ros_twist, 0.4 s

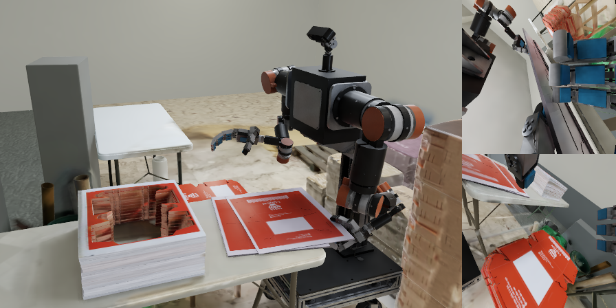R 295 -331 119, 48 56 -68, -60 77 21, 142, tips -102 -33 150, -164 -201 126, -135 -219 125, -106 -238 122. L 126 290 9, 39 -67 62, 45 -45 -77, 0, tips -99 73 131, -84 90 117, -48 87 88, -24 101 76. Camera 1035 1614 867, -32 -88 -34, -94 34 0

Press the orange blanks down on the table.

right_twist: {linear: {x: 0.013, y: 0.306, z: -0.028}, angular: {x: 0.28, y: 0.36, z: 1.44}}
right_gripper: {position: 0.142}
right_thumb: {thumb_x: 0.000, thumb_y: 0.000, thumb_z: 0.000}
right_index: {index_x: 0.000, index_y: 0.000, index_z: 0.000}
right_middle: {middle_x: 0.000, middle_y: 0.000, middle_z: 0.000}
right_ring: {ring_x: -0.003, ring_y: -0.005, ring_z: -0.004}
left_twist: {linear: {x: -0.097, y: -0.055, z: 0.000}, angular: {x: -0.02, y: -0.01, z: 0.17}}
left_gripper: {position: 0.000}
left_thumb: {thumb_x: 0.000, thumb_y: 0.000, thumb_z: 0.000}
left_index: {index_x: 0.002, index_y: -0.003, index_z: -0.003}
left_middle: {middle_x: -0.001, middle_y: 0.001, middle_z: 0.002}
left_ring: {ring_x: 0.000, ring_y: 0.001, ring_z: 0.002}
